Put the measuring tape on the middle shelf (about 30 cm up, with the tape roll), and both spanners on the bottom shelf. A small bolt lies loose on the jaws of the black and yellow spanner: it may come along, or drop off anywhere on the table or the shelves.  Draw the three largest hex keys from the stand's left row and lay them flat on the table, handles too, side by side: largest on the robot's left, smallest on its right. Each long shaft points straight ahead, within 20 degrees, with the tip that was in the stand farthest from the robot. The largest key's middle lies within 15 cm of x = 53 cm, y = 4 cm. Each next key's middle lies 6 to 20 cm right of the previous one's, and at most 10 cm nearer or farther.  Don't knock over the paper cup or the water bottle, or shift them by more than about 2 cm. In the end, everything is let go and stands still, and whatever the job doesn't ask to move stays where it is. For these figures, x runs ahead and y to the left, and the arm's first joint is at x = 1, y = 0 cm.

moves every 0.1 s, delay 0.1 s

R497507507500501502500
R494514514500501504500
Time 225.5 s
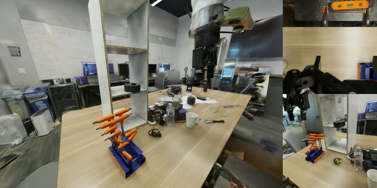C517 R560519338511599490422503438088e618452245

R488528528500503507500
R484539538500504510500
R479551546501504512500
R477559550502504513500
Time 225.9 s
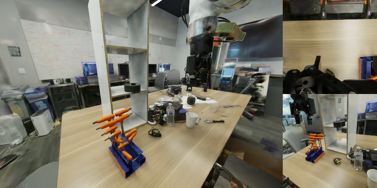C517 R556529347504600492419498441088e615450251

R476563550503505512500
R476565548504505510500
R475565546506505509500
R474566545507506508500
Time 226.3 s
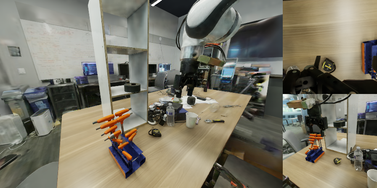C517 R550546360494600496417492445088e610447261

R474567543508506507500
R475567541509506506500
R474568539510506505500
R473569537511506504500
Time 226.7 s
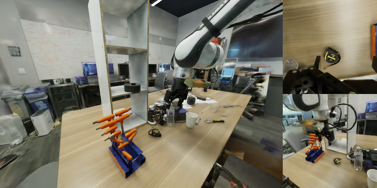C517 R543566372487599505413491451088e599446275

R472569535512506503500
R471570534513507503500
R471569531513508502500
R472568530513509502500
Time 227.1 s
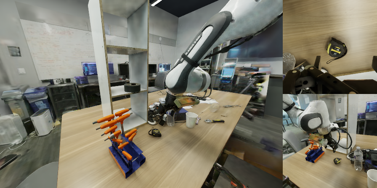C517 R535588383484597521410495456088e584450294

R473561528512508501500
R474555527511507501500
R478543525510506501500
R483534523509506501500
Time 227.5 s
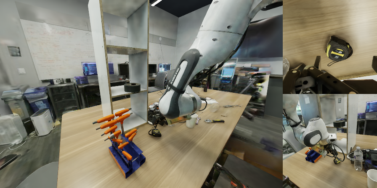C517 R529606388485594532408499461088e571459307

R489519519506504501500
R493508515504503501500
R496500512503502501500
R497496509503502501500
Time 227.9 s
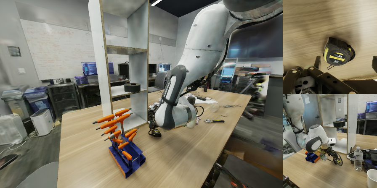C517 R527612391486592535407500463088e564465312

R498495507
R498496506
R498498504
R498499502
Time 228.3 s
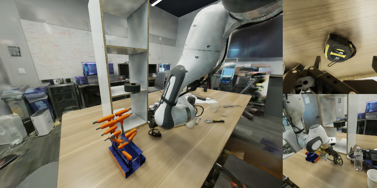C517 R526611392486592537407500464088e564465312

hold
hold
hold
hold
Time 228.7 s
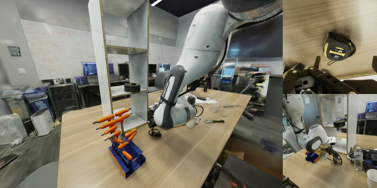C517 R526610392486591538407500464088e563465312

hold
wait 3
R500502502499505500500
R500504503499509500500
R500508505499515499500
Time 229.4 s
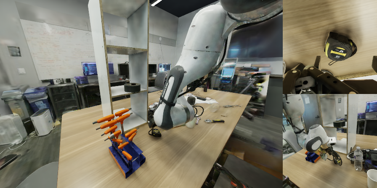C517 R527611393487591539405500468088e561466311

R499513505498519499500
R498519506498519499500
R497523508498516499500
R499529511498511499500
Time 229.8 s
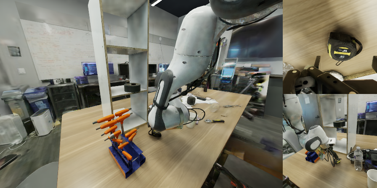C517 R526613395494591541401500486088e553470308

R501532513498506499500
R503531512498503499500
R503527511498502500500
R501522509
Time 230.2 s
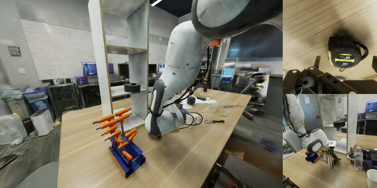C517 R526621398498591541400502491088e547477310

R499517507
R498513505
R497510504
R498507502
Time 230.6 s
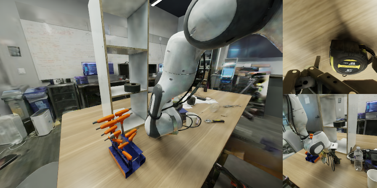C517 R526625400498591541400502492088e546480313

R498505501
R499504499
R499504499
R500503499498500501460
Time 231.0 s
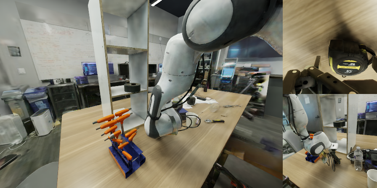C517 R526626401498591541400502492088e546481314

R500503499498500501460
R500503499498500501460
R500502499499499501460
R500501499499499500460
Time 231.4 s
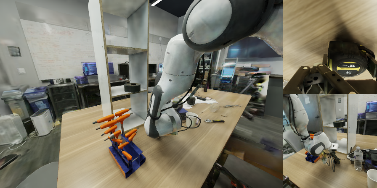C517 R526626400497591540400500493065e546481314

R500500500500500500460
R500500500500500500460
R500500500500500500460
hold
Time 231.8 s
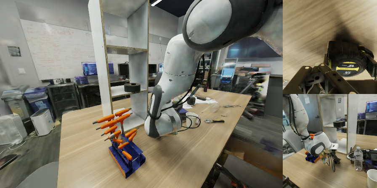C517 R526626401497591540400500493063e547481314

R499489500
R498478500500499500490
R494458499499496500490
R490439497498493500490
R483426491496487500490
R479419484495483501490
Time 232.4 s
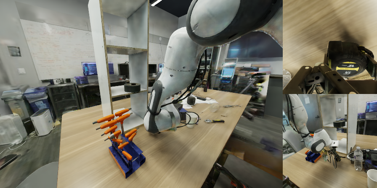C517 R523618404495591542401500490063e549477312

R475418477494478501490
R474421474494475501490
R472423473494472501490
R469425473495469502490
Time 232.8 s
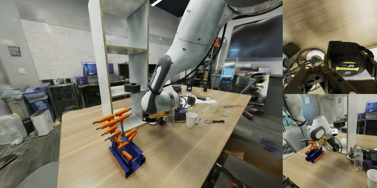C517 R511593403484591537406497467063e560463304

R466427474497467502490
R463426477500465503490
R461426480503464502490
R459427481504464502490
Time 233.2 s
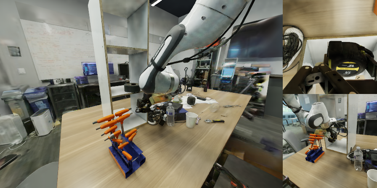C517 R501575399472591532419496442063e571455299

R458430482507464501490
R458432483509464501490
R462439484510467500490
R466446485509470499490
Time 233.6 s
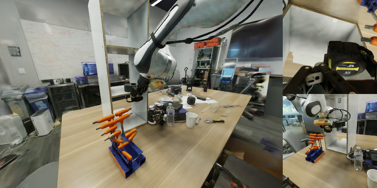C517 R488554397461587529444502417063e577451294

R474458487508476499490
R480467489506480499490
R489480490503487499490
R495489491500491499490
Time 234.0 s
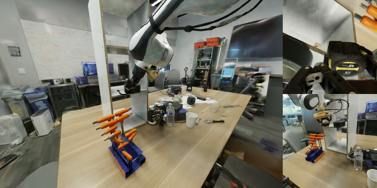C517 R479542395455585528464512408063e579450292

R498495491499495499490
R500496491498496500490
R500497491498496500490
R500497491498497500490
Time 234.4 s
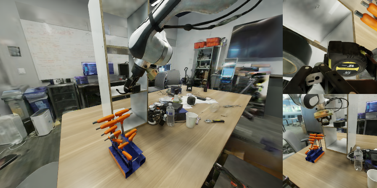C517 R479541395455585528467513407063e579450292

R500496492498497500490
R500495494
R500496496
R500498498
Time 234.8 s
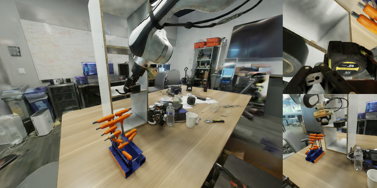C517 R478539393454585525470512405063e579450291

hold
R500502500
R500502500
R500502500
R500502500
R500502500
R500502500
R500502500
R500502500
R492504506
R484505512
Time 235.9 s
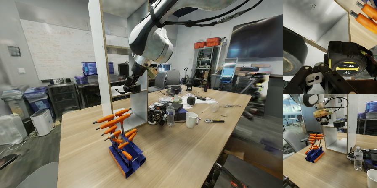C517 R479539393454585525470511405063e579450291

R473507521
R463507529
R457508534501501500490
R454508536
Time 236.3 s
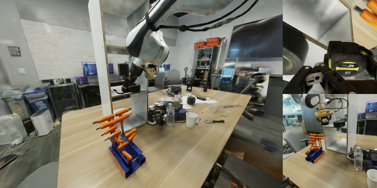C517 R474541396454585525471512405063e575452294

R455508536
R457506536
R462506534
R466506532
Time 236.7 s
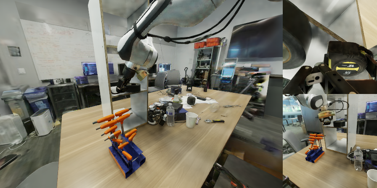C517 R463543404453585525471512405063e567458302

R474507526
R481509522
R487508517
R492507513
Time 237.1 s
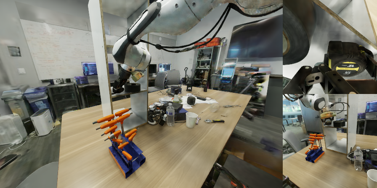C517 R456546410453585525471512405063e561463307

R495504510
R497501508
R498500508500503499514
R498500507500503499510
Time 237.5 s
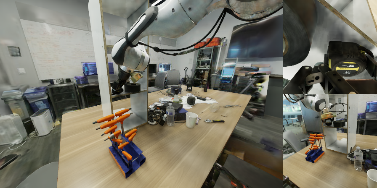C517 R455547411453585525471512405063e560465308

R498500507500502499510
R498501507500502499505
R499503506
R500504505
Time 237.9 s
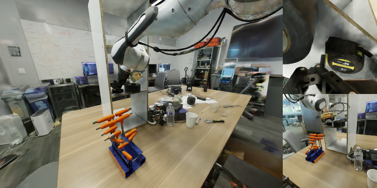C517 R455546411454585526470512406073e560465308

R500503503
hold
hold
R500499498
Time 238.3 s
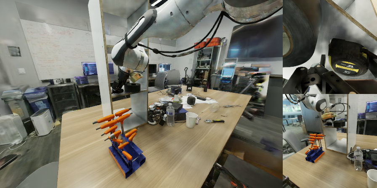C517 R455547413455585526469512406073e559466309

R500499498
R500499498
R500499498
hold
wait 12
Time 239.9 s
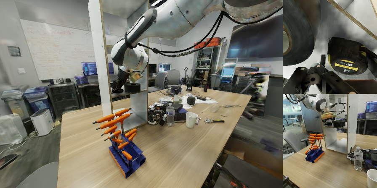C517 R454547413454585526469512406073e559466309

hold
R501501499
R510497495
R518494491
R527490485
R533486481
R538484470
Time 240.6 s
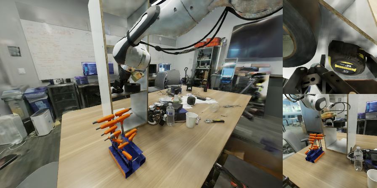C517 R458545411455585526468511406073e562463307

R541482461
R539484455499501500500
R535486453498503500500
R527491456493510499495
